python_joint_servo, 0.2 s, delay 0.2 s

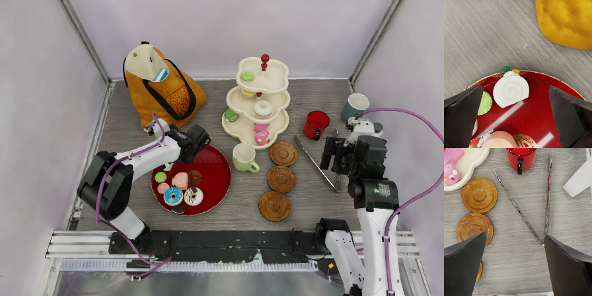R joints -5 37 51 -49 0 0, 213 -320 233, 82 -7 -57, -8 -100 0, 71. L joints -36 93 58 -48 -57 -83, 306 239 107, 54 65 -54, 78 -63 2, 82. Camera -176 13 961, 50 2 -87, 1 -100 -2
right.servo_j([-0.094, 0.647, 0.886, -0.851, 0.000, 0.005])
right.gripper.move(0.071)
left.servo_j([-0.623, 1.621, 1.017, -0.844, -1.002, -1.449])
left.gripper.move(0.082)

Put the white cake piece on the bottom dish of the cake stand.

right.gripper.move(0.072)
left.servo_j([-0.613, 1.631, 0.991, -0.839, -1.002, -1.449])
left.gripper.move(0.083)
